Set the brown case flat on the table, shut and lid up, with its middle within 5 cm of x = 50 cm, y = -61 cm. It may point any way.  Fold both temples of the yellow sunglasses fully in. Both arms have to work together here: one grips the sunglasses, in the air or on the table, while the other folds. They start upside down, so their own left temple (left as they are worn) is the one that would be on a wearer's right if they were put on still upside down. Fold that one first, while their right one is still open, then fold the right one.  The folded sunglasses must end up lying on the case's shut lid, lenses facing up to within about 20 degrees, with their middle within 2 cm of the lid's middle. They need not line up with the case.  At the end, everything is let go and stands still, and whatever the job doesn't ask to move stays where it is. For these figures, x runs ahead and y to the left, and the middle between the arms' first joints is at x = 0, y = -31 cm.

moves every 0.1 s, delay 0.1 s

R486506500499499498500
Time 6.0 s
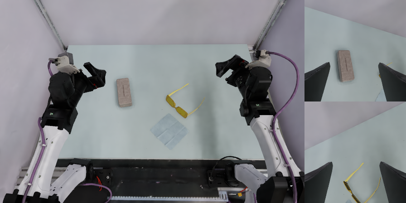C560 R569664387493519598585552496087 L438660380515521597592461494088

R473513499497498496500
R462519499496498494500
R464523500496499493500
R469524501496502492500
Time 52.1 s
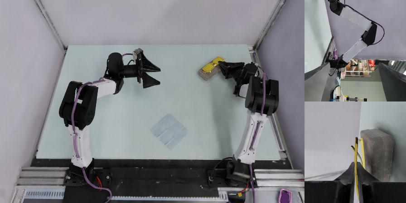C560 R587721443474518595502598482004 L503683392600501507501400501088

R497503502
R498502502
R498502502
R498502502
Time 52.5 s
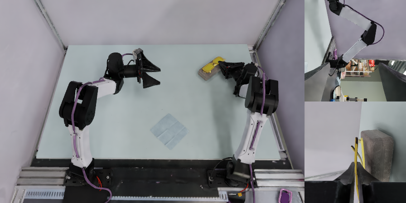C560 R587721443474517595502598483004 L503683392600501507501400501088

R497502502
R499502502
R500502501
R500502501
R500502500
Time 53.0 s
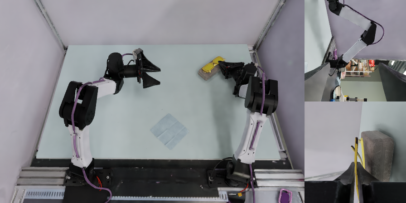C560 R587721443475517595503599483004 L503683392600501507501400501088

R500502500
R500502499
R499502499
R500502499
R500502499
R500502499
R499502499499500501514
R499502499499500501511
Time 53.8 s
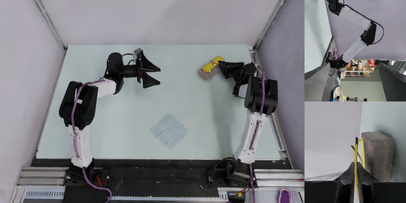C560 R587721443476517596503599483004 L503683392600501507501400501088

R499502499499500501510
hold
R498498499
R498498499
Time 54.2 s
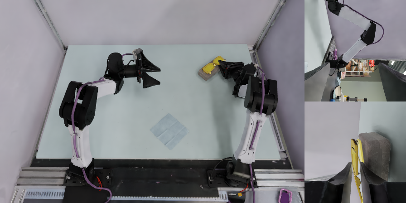C560 R588723443476518596502598482015 L503683392600501507501400501088

R498498499
R498498499
R504498492
R510498486
R514493477500499500506
R515485471501499499506
R513473463501499498519
R509463461502499498515
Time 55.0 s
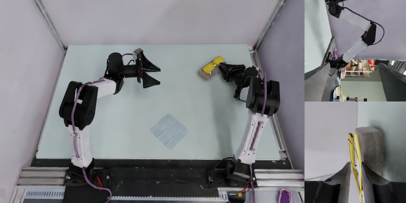C560 R590723436476520595499598480025 L503683392600501507501400501088

R505452461503498497525
R502442463506498496515
R502452475506498496511
R503470485505499496500
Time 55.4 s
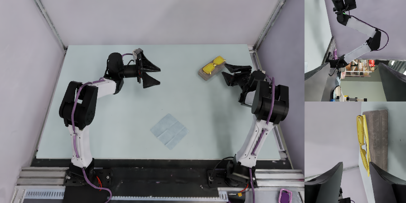C560 R590711425476518595499598481049 L503683392600501507501400501088

R504487494502499497500
R503498495
R503497495
R504495496502499497500
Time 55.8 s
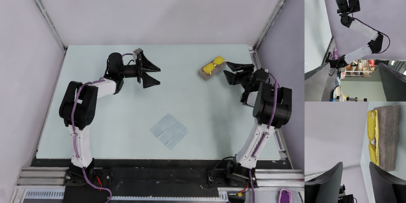C560 R590709424476518595500598481049 L503683392600501507501400501088

R504494496502499497500
R503492498502499498500
R501492499
R499493500
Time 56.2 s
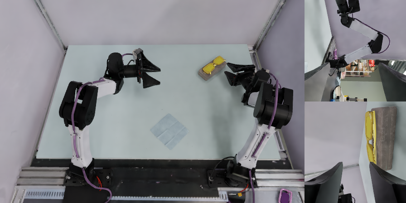C560 R591709423475518595502598482049 L503683392600501507501400501088

R499496500
hold
hold
hold
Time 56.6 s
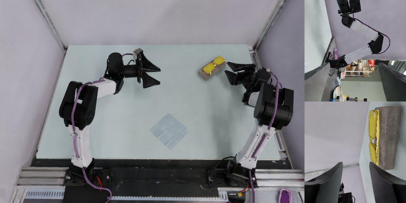C560 R591708423475517595502598483049 L503683392600501507501400501088

R495502501496502493500
R490504502493504487500
R485505503489506481507
R482507504488507477507
R482513504485508475508
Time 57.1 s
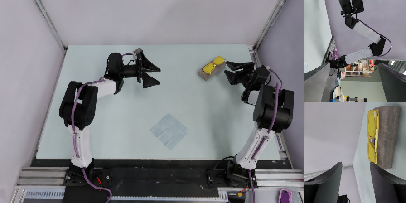C560 R586706423480526594515596477056 L503683392600501507501400501088

R488517504484510474500
R493516505484511474506
R495511506485511473500
R495508507486511473506
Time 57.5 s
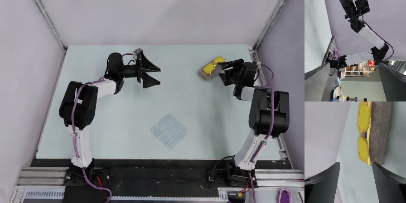C560 R580710423490541591532588464061 L503683392600501507501400501088

R495506506486511472500
R495506505486511472506
R496506503486511472500
R497506503486511472506
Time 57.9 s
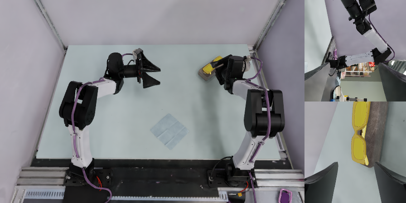C560 R574712424508554584551570450069 L503683392600501507501400501088

R497508502486512472500
R497513501484512472506
R497521500483512471500
R498526498481513471507
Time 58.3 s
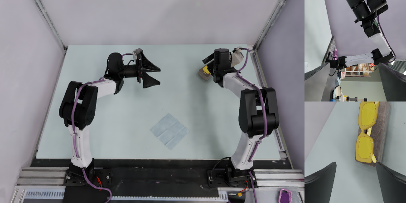C560 R569708426523556580561555443074 L503683392600501507501400501088

R499526495481513470500
R500522495482512471506
R502519494484511473500
R504517493486511476500
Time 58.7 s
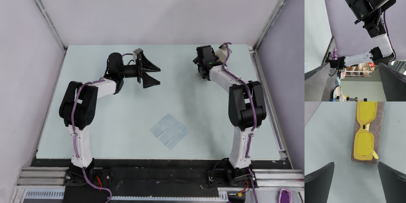C560 R564712427542559569568530433082 L503683392600501507501400501088

R508516492489509481500
R507515493490508483500
R505513494490508483500
R501512497491508482500
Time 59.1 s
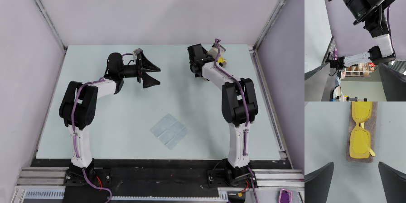C560 R564713427553558562567516428082 L503683392600501507501400501088

R497513496491507482500
R500514493492506485500
R505512493494506488500
R508510494496506491500
